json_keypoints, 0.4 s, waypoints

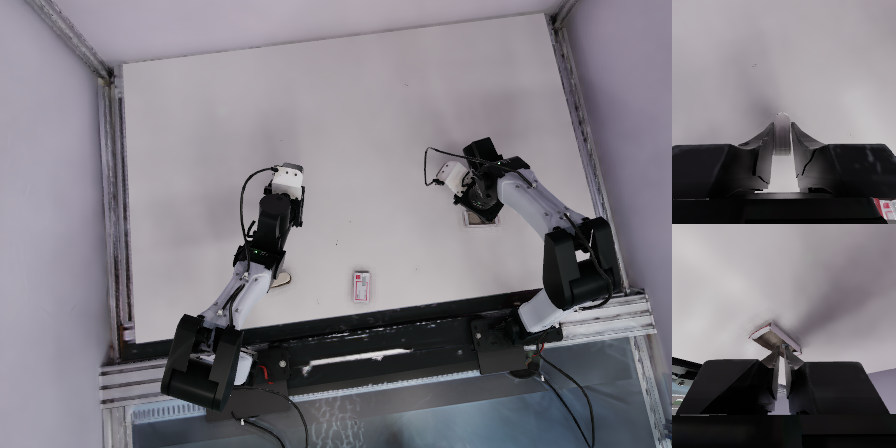R 269 -286 21, -1 -2 -100, 74 -68 0, 6. L 364 152 77, 79 -29 -54, -35 -94 -1, 22. Camera 61 96 1163, 20 -3 -98, -14 -99 0
{"right": {"points": [270.5, -283.9, 140.7, 259.5, -276.8, 20.7, 279.0, -294.7, 20.8]}, "left": {"points": [268.8, 187.2, 142.2, 356.4, 132.8, 77.3, 370.9, 172.0, 77.6]}}

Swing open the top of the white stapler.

{"right": {"points": [271.4, -283.1, 140.8, 260.5, -274.5, 20.9, 279.4, -291.8, 20.7]}, "left": {"points": [250.9, 163.5, 139.9, 314.4, 82.1, 77.9, 328.8, 95.9, 77.7]}}
